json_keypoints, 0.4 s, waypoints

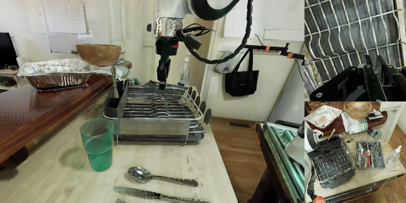R 561 147 205, 5 -9 -100, -18 98 -10, 11. Camera 397 638 374, 35 -84 -42, -92 -40 4
{"arm": {"points": [555.7, 158.1, 324.0, 564.1, 132.1, 206.1, 558.6, 162.8, 203.1]}}

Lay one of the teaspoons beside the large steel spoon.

{"arm": {"points": [606.2, 9.3, 327.3, 617.3, -22.8, 211.1, 612.1, 7.7, 206.4]}}
